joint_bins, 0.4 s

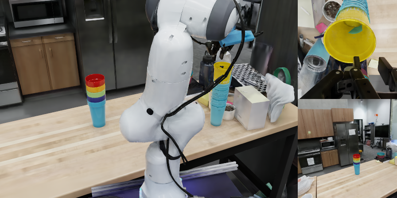R joints -3 -15 -42 -127 0 134 -46, 401 -396 363, 31 -10 -95, 1 100 -10, 32. Camera -673 245 867, 82 -25 -51, -29 -96 -1

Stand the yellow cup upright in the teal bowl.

127 128 129 128 128 128 128 93
